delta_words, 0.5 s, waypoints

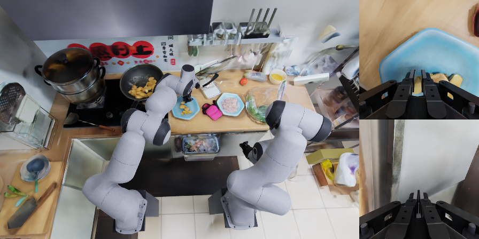R 417 1262 451, -19 71 68, 19 70 -68, 2. L 22 1128 751, -4 100 0, 65 2 -76, 10. Camera 1531, -2 88 47, 100 2 0

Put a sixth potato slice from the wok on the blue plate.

R right 0 close 2 L right 10 down 6 away 6 ccw 1 tipright 2 open 15
